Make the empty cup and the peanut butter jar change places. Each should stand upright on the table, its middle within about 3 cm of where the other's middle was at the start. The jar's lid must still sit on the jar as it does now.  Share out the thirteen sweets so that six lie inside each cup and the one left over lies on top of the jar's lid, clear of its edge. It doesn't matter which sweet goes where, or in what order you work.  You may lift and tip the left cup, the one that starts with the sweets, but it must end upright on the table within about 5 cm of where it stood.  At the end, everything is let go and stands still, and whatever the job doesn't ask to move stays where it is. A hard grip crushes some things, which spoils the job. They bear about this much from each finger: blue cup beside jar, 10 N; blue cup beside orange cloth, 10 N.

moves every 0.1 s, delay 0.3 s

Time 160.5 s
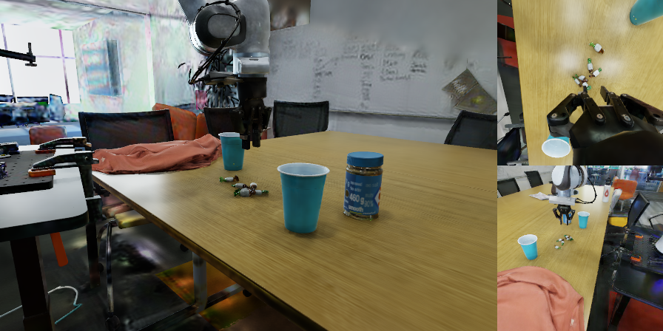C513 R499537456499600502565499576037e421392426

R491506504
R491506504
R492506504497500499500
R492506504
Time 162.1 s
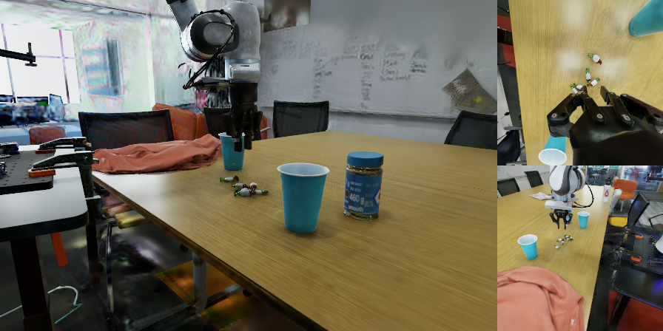C513 R495540461499600500564500577037e419393429

hold
hold
hold
hold
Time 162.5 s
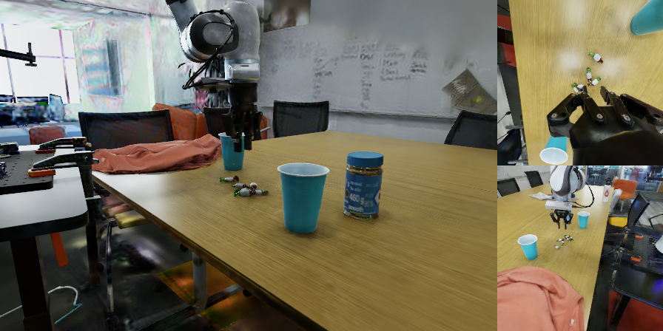C513 R495540460500600499564501577037e419393429

hold
R497509502500499500495
R495520504500500500495
R493534506
R493546507
R495541507
R499544507
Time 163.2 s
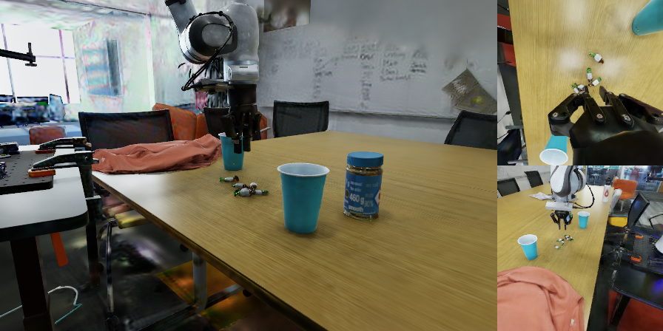C513 R494543460500600499564501577032e420395430

R504544508
R506539509
R507534509503502501500
R507528509503502501500
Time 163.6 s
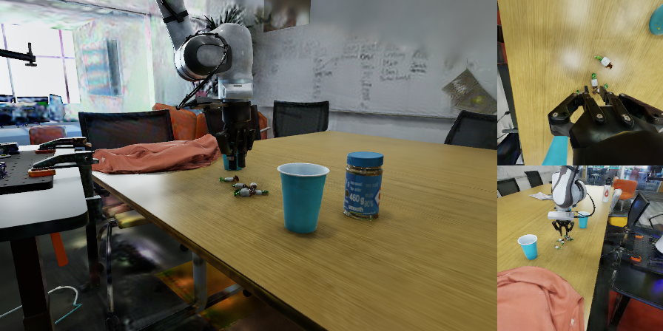C513 R491553460500600497563502578032e423400433

R508523508504502501500
R507516508504502501500
R507511508504502501500
R506508508503502501500
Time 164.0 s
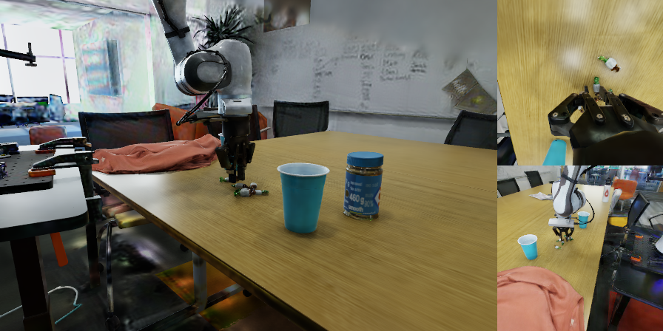C513 R491562460501600496563502578032e425407435

R505506508503502501500
R504506507503502502500
R503507507503502502500
R503506505503501502469
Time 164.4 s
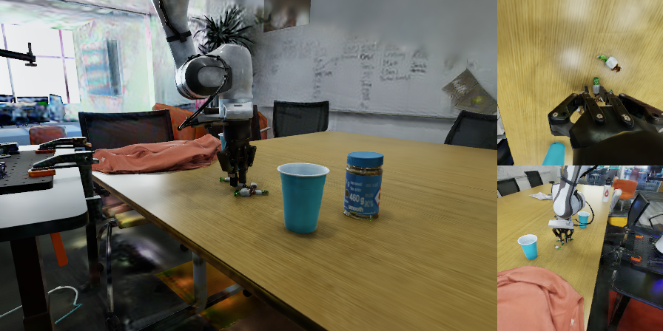C513 R492564461501600497563502578032e427409435

R502505503502500501469
R501502501501499501472
R500500500500499501482
R499500500500499501483
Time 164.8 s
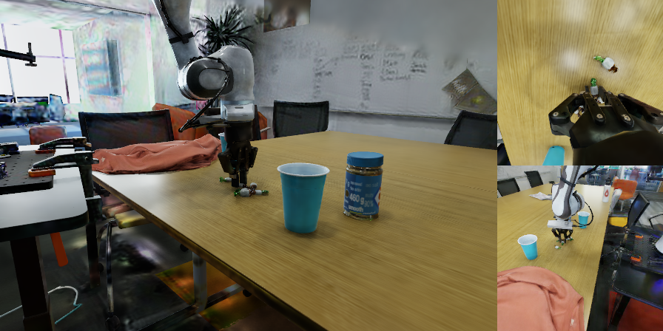C513 R493565462501600499564500576024e427410435

R498500500500500501483
R498500500500500501483
R498500500
R498500500
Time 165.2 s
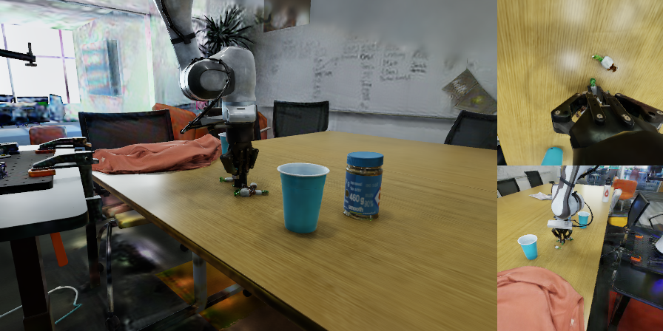C513 R493565462500600500564500577018e428410435

R498500499
R498500499
R499487497500499500490
R500473495
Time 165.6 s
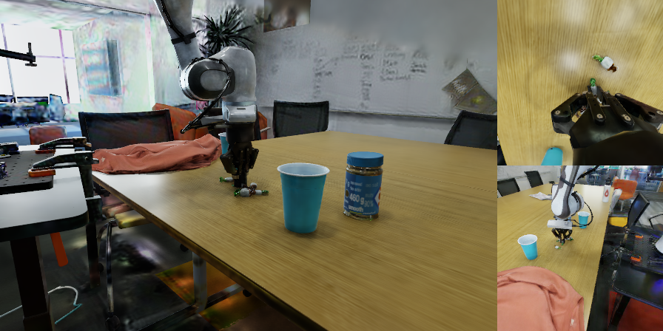C513 R493565463500600500564500577018e428410434

R509459477499496500490
R517447459499493500490
R523441441499491500490
R515453449499493500490
R513455446499492500490
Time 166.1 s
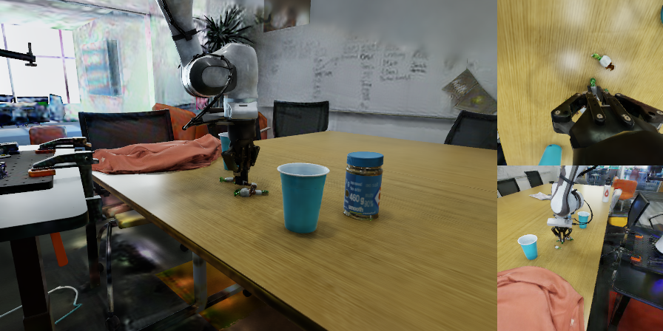C513 R496560460500600500562500579018e428407431

R509461452498492500490
R508464455498492499490
R509465456498493499490
R505471465498494499490
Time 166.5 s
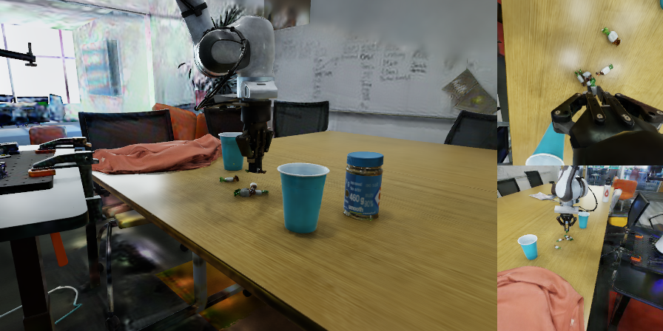C513 R504549445499600501556499583018e429400423

R506472464498494499490
R507472462498494499490
R510470458498493499490
R507473463498494500490
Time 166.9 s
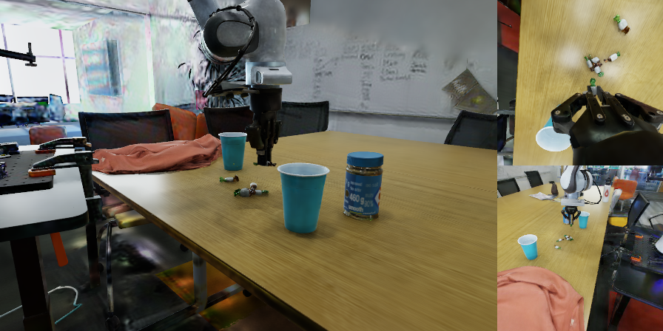C513 R509542435499600502551499586018e428395416

R509473462498494500490
R511473461498494499490
R515473459497493499490
R513477465497494499490
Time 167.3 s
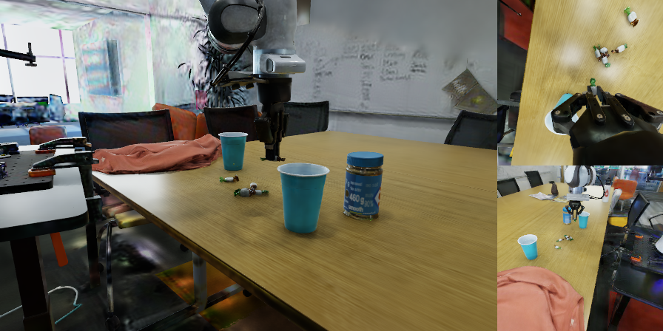C513 R512538425499600502547499588018e428393411

R514479463497494499490
R514481464498494499490
R514482464497495499490
R513483467497495499490
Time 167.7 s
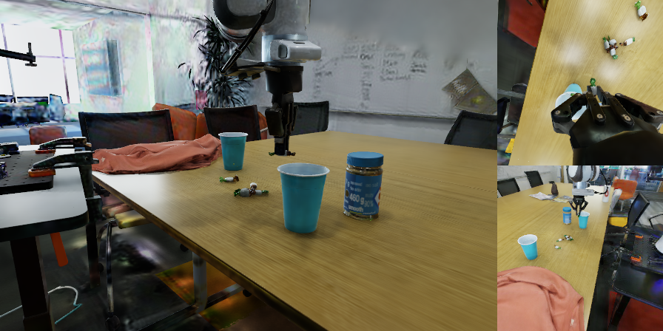C513 R517532414499600502542499591018e428391406

R511485473497496500490
R508491479497496500490
R507496482497497499490
R506499484497497499490
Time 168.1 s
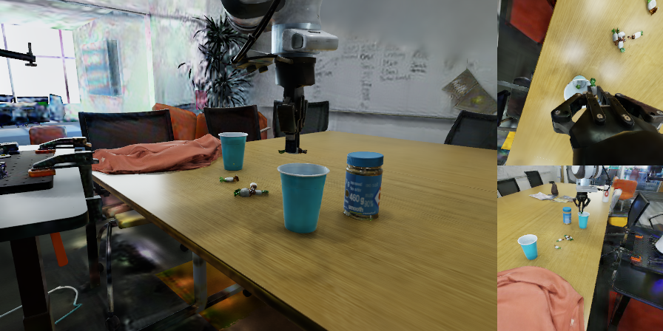C513 R521529405499600502538498592018e429391402

R506502486497497499490
R507503487497497499490
R508504487497498499490
R508504487497498499490
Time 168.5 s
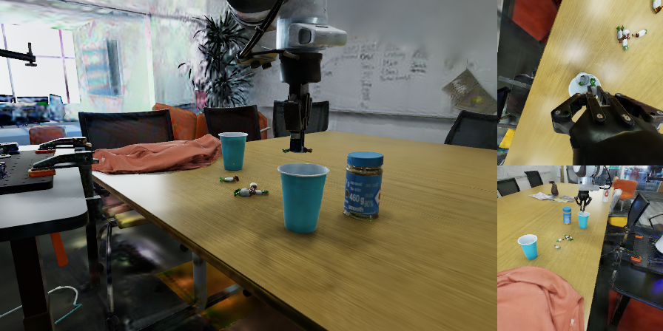C513 R522529402499600502536498593018e430392400

R508503489497498499490
R507501491498498499490
R506499493
R505498495
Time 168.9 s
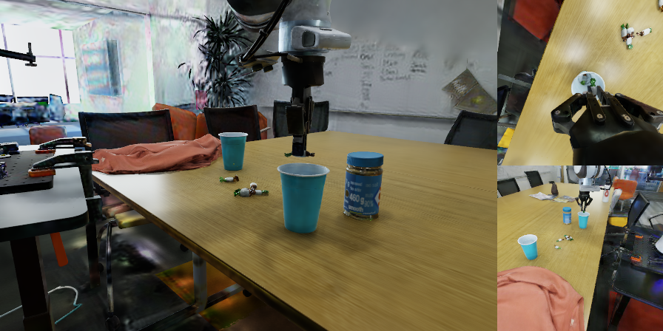C513 R523531399499600502535499594018e431393400

R504498496
R503498496
R503498497
R502499497
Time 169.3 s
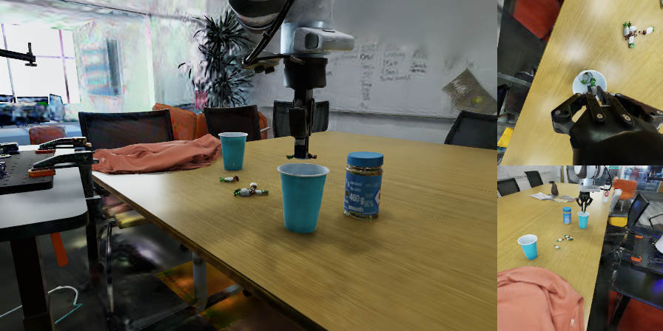C513 R524531398499600502534499594018e431393399

R501499498
hold
hold
hold
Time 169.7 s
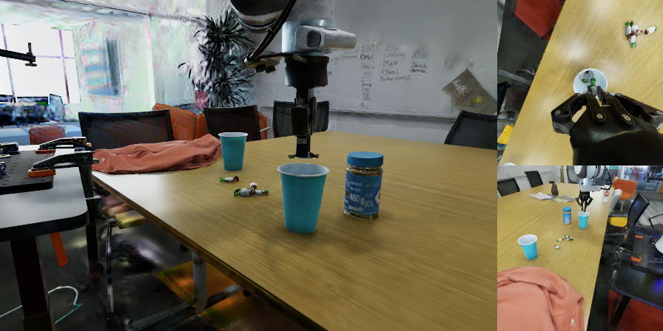C513 R524531398499600500533500595018e431393399

hold
hold
hold
hold
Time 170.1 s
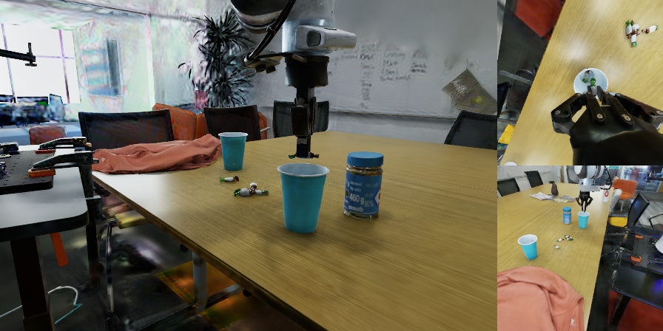C513 R524531398499600500533500594018e431393399

R499509499
R498518497
R498529497
R499538497
R500540498
R502538499
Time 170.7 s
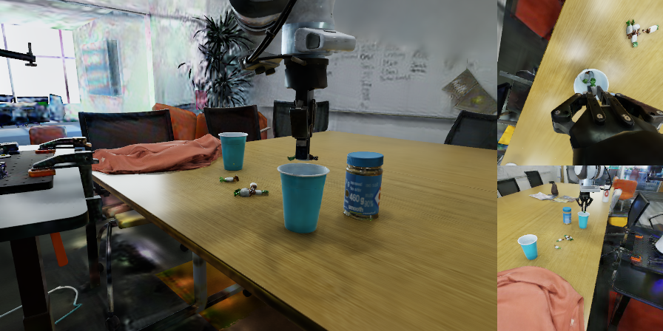C513 R524533397499600500534500594018e433395399

R504526500500500499514
R506514500500500499509
R506505501500500498509
R506500501
